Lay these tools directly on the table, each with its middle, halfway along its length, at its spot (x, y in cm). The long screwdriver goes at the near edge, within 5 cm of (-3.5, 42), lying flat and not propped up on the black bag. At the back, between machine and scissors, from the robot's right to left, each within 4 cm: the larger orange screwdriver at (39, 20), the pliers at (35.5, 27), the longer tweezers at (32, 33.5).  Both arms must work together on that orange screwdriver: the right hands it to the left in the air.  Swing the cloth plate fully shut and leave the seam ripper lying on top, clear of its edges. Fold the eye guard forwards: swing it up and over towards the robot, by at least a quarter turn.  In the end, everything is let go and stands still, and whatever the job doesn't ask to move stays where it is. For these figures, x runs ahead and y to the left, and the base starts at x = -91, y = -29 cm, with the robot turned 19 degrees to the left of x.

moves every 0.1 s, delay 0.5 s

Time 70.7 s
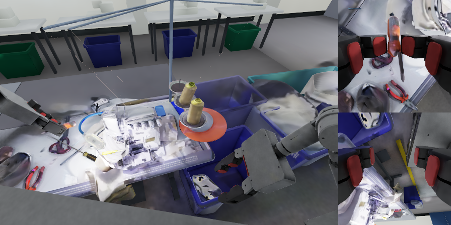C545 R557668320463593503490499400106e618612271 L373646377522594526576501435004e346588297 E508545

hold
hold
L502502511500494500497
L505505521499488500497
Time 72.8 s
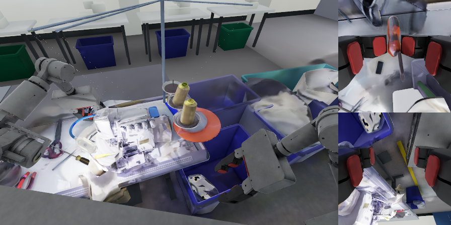C545 R555671316463593502492499400106e617615268 L390680415502594533599493513004e378593312 E508545

hold
hold
hold
L500498499500500500540
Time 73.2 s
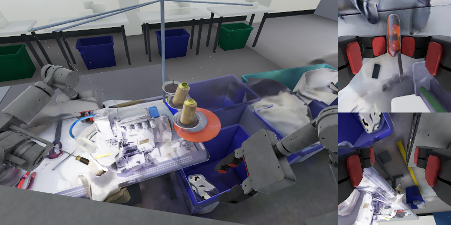C545 R555671316463593502492499400106e617615268 L390686415502594533599493513003e379595311 E508545

L500496500500500500540
L500494500500500500540
L500493500500500500540
L499491500500500500540
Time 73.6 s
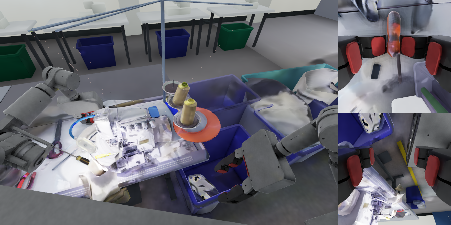C545 R555671316463593502492499400106e617615268 L390686414502594533599493513003e379595311 E508545

L500489500500500500526
L497482498500500500511
L494476496
L483472486
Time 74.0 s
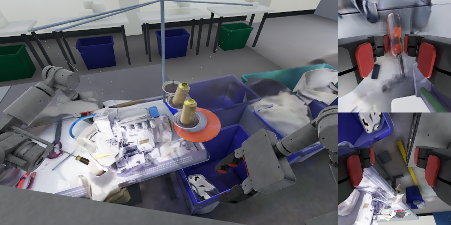C545 R555671316463593502492499400106e617615268 L391685415502594533599493512082e379595311 E508545

L473471477499499500500
L460479466497499501500
L454485459496499501500
L452487455496499501500
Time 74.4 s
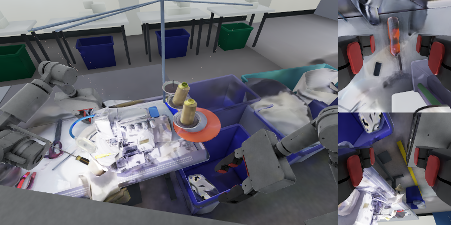C545 R555671316463593502492499400106e617615268 L389678414502594533599494512106e377593311 E508545

L452486456497498501500
L452487456496498502500
L452487457496499502500
L455488456497499501500
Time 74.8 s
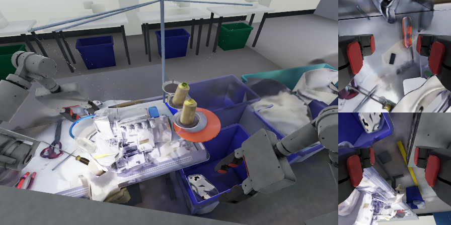C545 R555671316463593502492499400106e617615268 L375668401501595531599494514106e367593307 E508545

L456489455497499501500
L464495452497499501500
L471499450497499501500
L480506446
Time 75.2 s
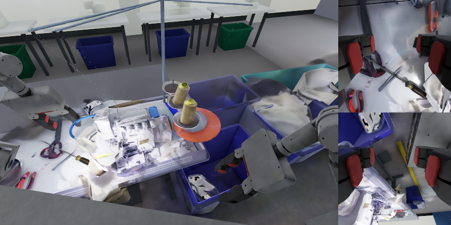C545 R555671316463593502492499400106e617615268 L355662383499597526599497517106e356594298 E508545

L486510445498500501500
L495517441
L501520439
L505523438498499500500
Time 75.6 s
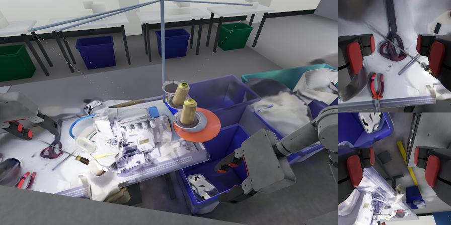C545 R555671316463593502492499400106e617615268 L340659363497597522598498519106e348597287 E508545

L505523439
L506520448e631526574
L518521445e628497582
L526523445496499496500e599482566
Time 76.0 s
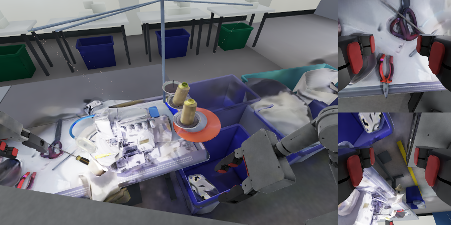C545 R555671316463593502492499400106e617615269 L337665339496598521598500519106e352607276 E508545

L531523448494500495500e573475550
L525514468496500496500e540482528
L510503491
hold
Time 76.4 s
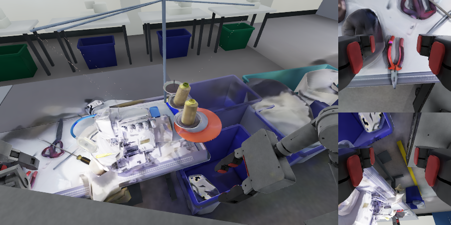C545 R555671316463593502492499400106e617615268 L332669325491597523598504519106e375617283 E508545

hold
hold
hold
L497511504
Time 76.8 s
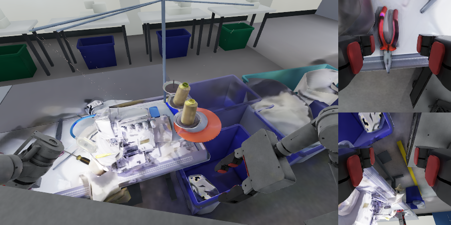C545 R555671316463593502492499400106e617615268 L341675312496598518598500519106e396612297 E508545

L495521507
L497523507499501500500
L497520506e516495505
L498515504e515492508
L499510502
L500505501
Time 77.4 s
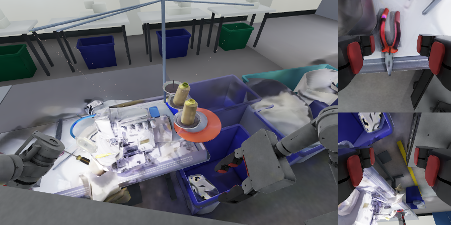C545 R555671316463593502492499400106e617615268 L340679313496598518598501519106e398612297 E508545

hold
hold
hold
L500500500500500500460
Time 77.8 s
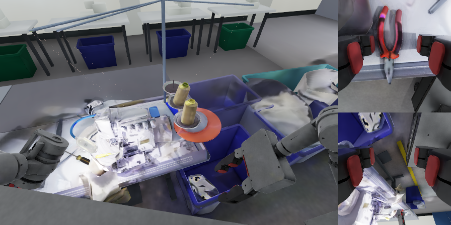C545 R555671316463593502492499400106e617615268 L339686315496598518598501519106e402612298 E508545

L500501500500500500460
L501500499501500500460
L500501500501500500460e506493506
L499500500500500500464e506491509
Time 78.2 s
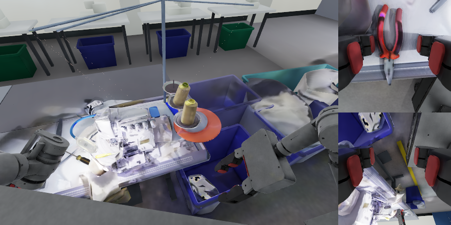C545 R555671316463593502492499400106e617615268 L339686314496598517598501519106e402612297 E508545

L500500500500500500504 B500500500
L500500500
hold
hold
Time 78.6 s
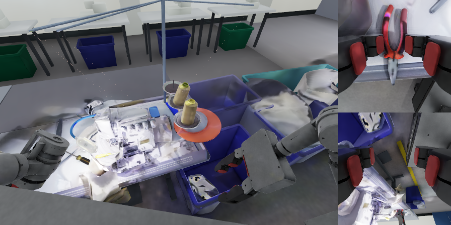C545 R555671316463593502492499400106e617615268 L339686314496598518598501519003e403612298 E508545

L499495501
L499495501
hold
hold
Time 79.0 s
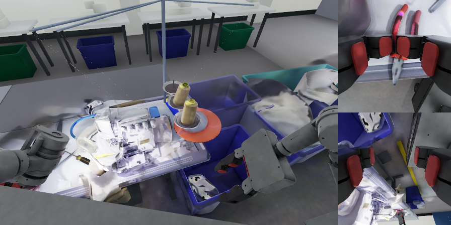C545 R555671316463593502492499400106e617615268 L339686315495598518598501519003e404610300 E508545

hold
hold
hold
hold
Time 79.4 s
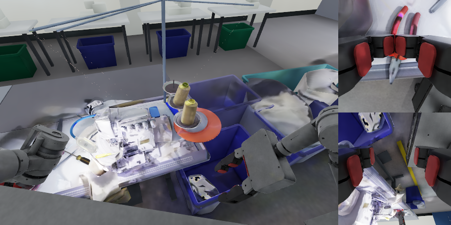C545 R555671316463593502492499400106e617615268 L339686314496598518598501519003e404610300 E508545

hold
hold
hold
hold
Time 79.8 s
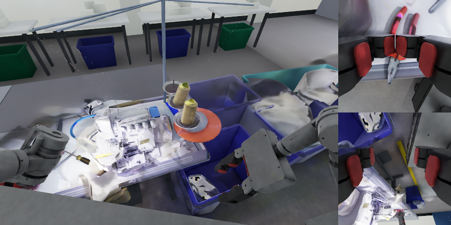C545 R555671316463593502492499400106e617615268 L339685314496598518598501519003e404610300 E508545

hold
hold
hold
hold
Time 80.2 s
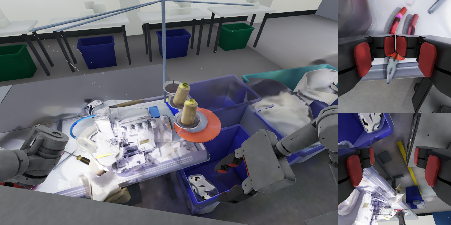C545 R555671316463593502492499400106e617615268 L339685314496598518598501519003e404610300 E508545

hold
hold
hold
hold
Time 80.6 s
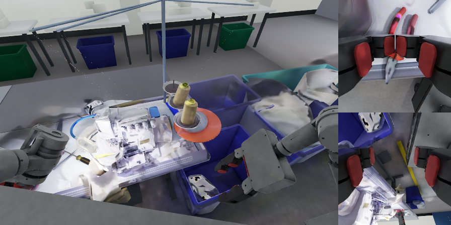C545 R555671316463593502492499400106e617615268 L339685315496598518598501519003e404610300 E508545

hold
hold
hold
hold
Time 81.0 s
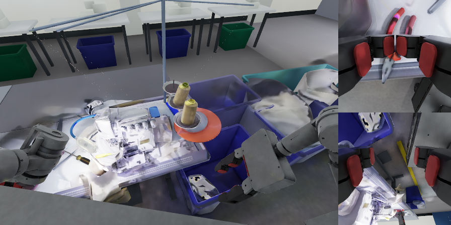C545 R555671316463593502492499400106e617615268 L339685315496598518598501519003e403610300 E508545

hold
hold
hold
hold
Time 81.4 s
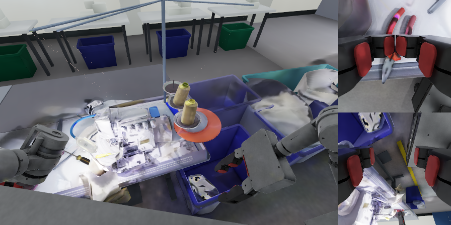C545 R555671316463593502492499400106e617615268 L339685315496598518598501519003e403610300 E508545

hold
hold
hold
hold
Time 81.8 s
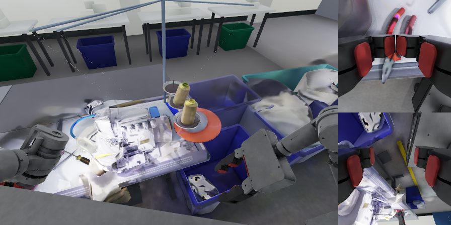C545 R555671316463593502492499400106e617615268 L339685315496598518598501519003e403610300 E508545

hold
hold
hold
hold
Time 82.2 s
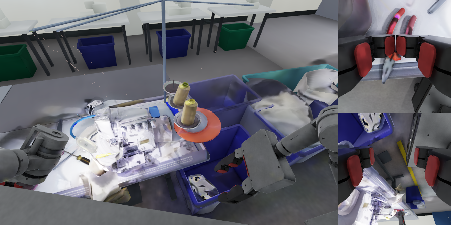C545 R555671316463593502492499400106e617615268 L339685315496598518598501519007e403610300 E508545

hold
hold
hold
hold
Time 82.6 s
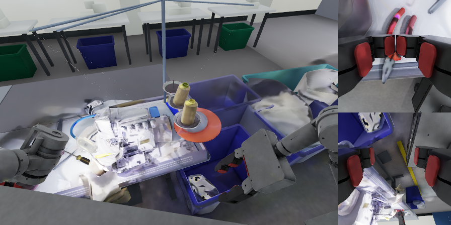C545 R555671316463593502492499400106e617615268 L339685314496598518598501519008e403610300 E508545

hold
hold
hold
hold
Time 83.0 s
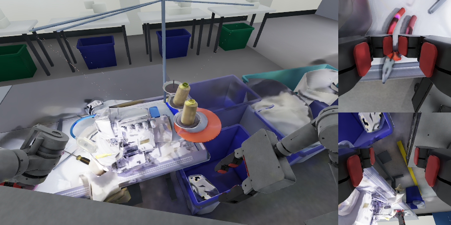C545 R555671316463593502492499400106e617615268 L339685314496598518598501519003e403610300 E508545

hold
hold
hold
hold
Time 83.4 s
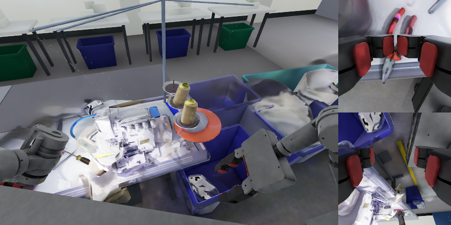C545 R555671316463593502492499400106e617615268 L339685314496598518598501519003e403610300 E508545

hold
hold
hold
hold
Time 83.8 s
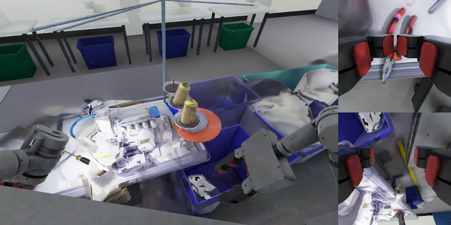C545 R555671316463593502492499400106e617615268 L339685314496598518598501519003e403610300 E508545

hold
hold
hold
hold
